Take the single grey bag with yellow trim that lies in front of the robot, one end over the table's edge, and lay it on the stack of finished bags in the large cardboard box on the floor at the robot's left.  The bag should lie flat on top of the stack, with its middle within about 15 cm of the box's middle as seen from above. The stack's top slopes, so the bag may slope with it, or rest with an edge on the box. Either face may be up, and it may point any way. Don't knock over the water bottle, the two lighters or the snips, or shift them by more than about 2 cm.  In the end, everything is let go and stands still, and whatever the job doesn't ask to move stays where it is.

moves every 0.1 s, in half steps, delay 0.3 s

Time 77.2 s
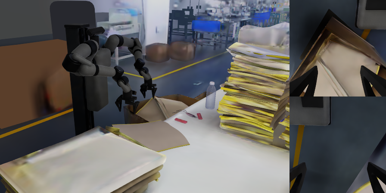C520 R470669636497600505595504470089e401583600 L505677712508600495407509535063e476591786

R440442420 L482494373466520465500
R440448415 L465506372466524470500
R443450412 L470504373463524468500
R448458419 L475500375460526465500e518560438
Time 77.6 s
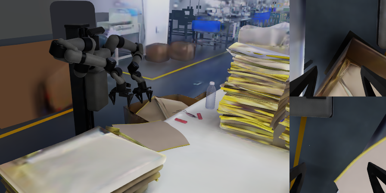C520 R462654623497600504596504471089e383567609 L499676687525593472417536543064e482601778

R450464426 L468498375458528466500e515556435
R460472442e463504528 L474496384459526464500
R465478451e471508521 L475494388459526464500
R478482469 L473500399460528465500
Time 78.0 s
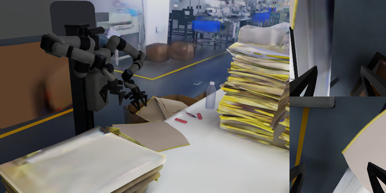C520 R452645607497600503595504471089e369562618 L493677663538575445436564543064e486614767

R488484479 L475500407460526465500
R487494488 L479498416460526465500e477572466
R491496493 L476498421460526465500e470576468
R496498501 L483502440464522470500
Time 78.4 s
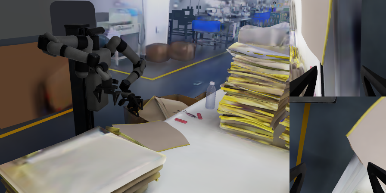C520 R446641598497600504595504470089e365562622 L490676642541545421464588531064e487625756

R497498503 L483502451469520473500
R497498503 L489496464476516479500e474546482
R496498501 L494496472479512484500e464554496
L494506489489506493500
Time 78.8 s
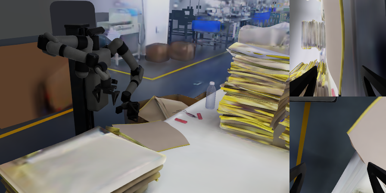C520 R446641597497600504595504469089e364562622 L486676629533514407490599511064e482637749

L492514501
L496502499
hold
hold
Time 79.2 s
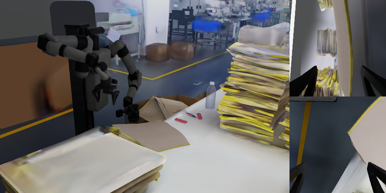C520 R445641597496600504595505469089e364562622 L486675624528500404500600500064e478644747

L506504487
L513508472
L522504454
L520500442e474536463
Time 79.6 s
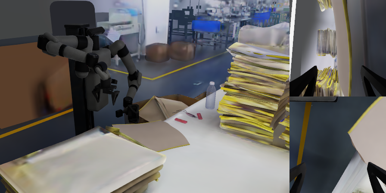C520 R445641597496600504595505469089e364562622 L486675624527500404501600500064e478644746

L516498443e469542466
L506508451
L498512465503502503492
L505502473503500501492
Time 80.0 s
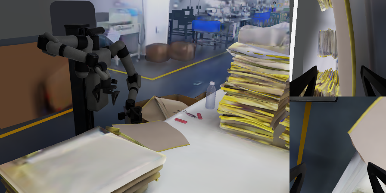C520 R445641597496600504595505469089e364562622 L491675615528498404502600499064e476647740

L507498485501500502460e483518493
L502502495501500502460e482518502
L498508501501498504460
L493502498501500502478
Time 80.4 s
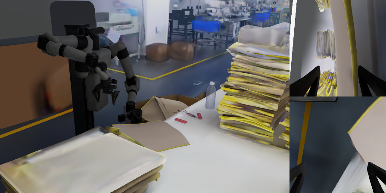C520 R445641597496600504595505469089e364562622 L491676608527499404501600499049e474651735

L497498499500500500484
L499496498500500500484
L499496498500500500484
hold
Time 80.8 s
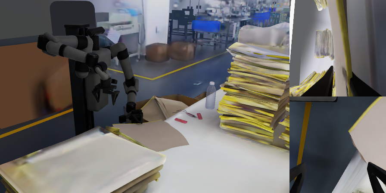C520 R445641597496600504595505469089e364562622 L492677609528500404500600500017e472653735

hold
hold
hold
hold
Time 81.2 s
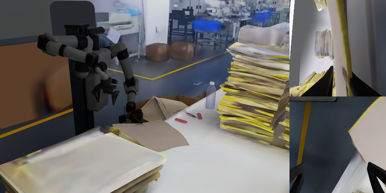C520 R445641597496600504595505469089e364562622 L492677608527500404500600500017e472652736

hold
L503480503
L505462507
L511458536499500498490
L524462561499500496490e505492568
L534484601499500496490e499490598
L533500622498500494490
L520506633
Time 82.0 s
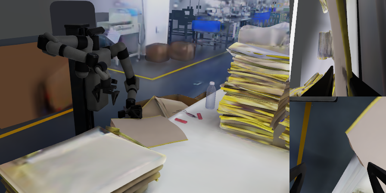C520 R445641597496600504595505469089e364562622 L491668612526498403501600498017e473651741

L517500632499500496490
L513500631497498497490e471466608
L515504633496496495490e454476603
L510516635497494497490
